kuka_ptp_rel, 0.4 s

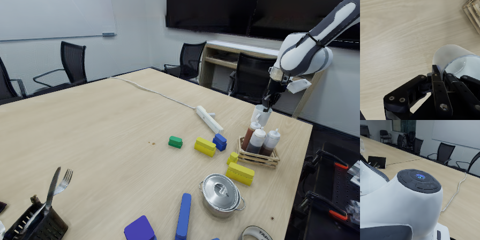R joints -12 15 -8 -138 6 154 -13, 462 -179 144, 0 0 -100, 24 97 0, 6. Camera 338 633 534, 54 -62 -57, -73 -68 5

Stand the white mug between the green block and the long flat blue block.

PTP_REL {A1 5.85, A2 -0.37, A3 1.74, A4 5.01, A5 -2.04, A6 -5.16, A7 9.48}
GRIP(0.0)
